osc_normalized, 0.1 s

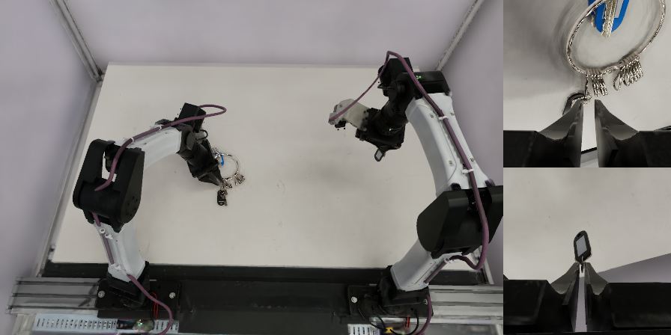R 324 -279 208, 16 11 -98, 97 -22 14, 2. L 319 133 35, 12 -35 -93, 36 -86 37, 11. Camera -171 21 956, 50 1 -87, 2 -100 0

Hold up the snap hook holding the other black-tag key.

[0.000, 0.000, 0.000, 0.000, 0.000, 0.000, 1.00, -0.003, 0.003, -0.009, 0.000, 0.000, 0.000, 0.77]
